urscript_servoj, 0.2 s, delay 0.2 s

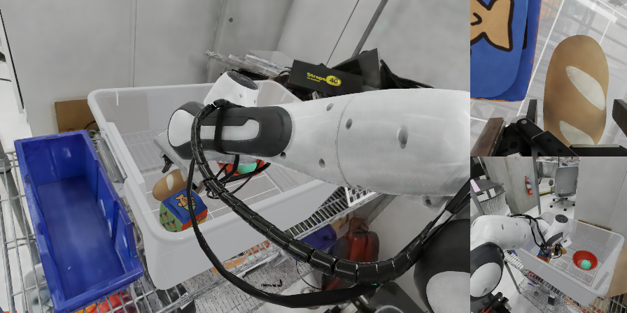R joints 11 73 -11 -56 30 137 53, 810 98 33, 18 19 -96, 88 41 24, 81. Camera 362 362 583, 56 -55 -62, -51 -82 26
servoj([0.1980, 1.2754, -0.1989, -0.9759, 0.5193, 2.3958, 0.9242])
rq_move(22)

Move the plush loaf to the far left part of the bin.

servoj([0.2093, 0.9734, -0.2232, -1.2514, 0.5000, 2.3456, 0.8843])
rq_move(21)
